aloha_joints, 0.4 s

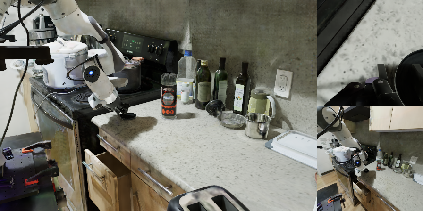R joints 32 38 -6 -115 136 160 31, 573 277 461, 49 47 -74, 69 -73 -1, 31. Camera 162 -957 996, 42 83 -36, 89 -45 -1
[0.555, 0.663, -0.106, -2.016, 2.378, 2.799, 0.542, 0.36]

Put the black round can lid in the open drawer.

[0.565, 0.681, -0.118, -2.003, 2.397, 2.787, 0.519, 0.36]
